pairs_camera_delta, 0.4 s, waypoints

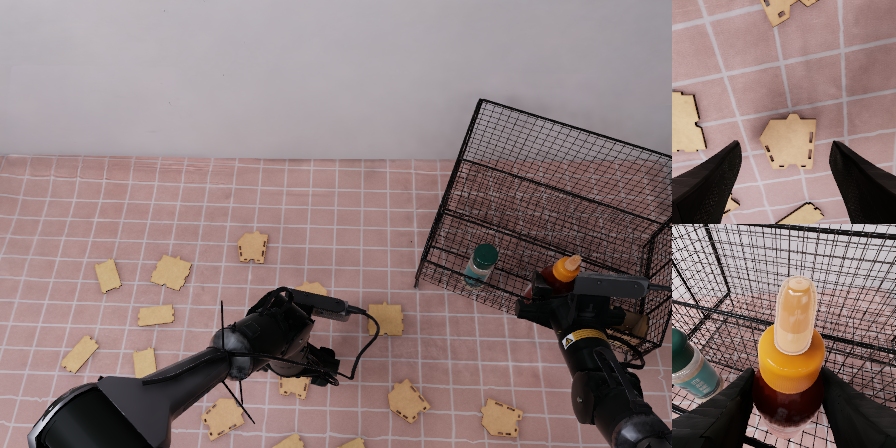R 321 84 874, 5 -50 86, 100 7 -2, 50. L -67 220 909, -1 47 88, 97 21 -10, 71. Camera 939, 1 -47 -88

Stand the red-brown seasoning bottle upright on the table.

R: position x=-1 y=+0 z=+0 rotation rx=+0.0 ry=-0.2 rz=-0.3 grip=-7 | L: position x=+1 y=+0 z=+0 rotation rx=+0.1 ry=+0.4 rz=-0.5 grip=-1
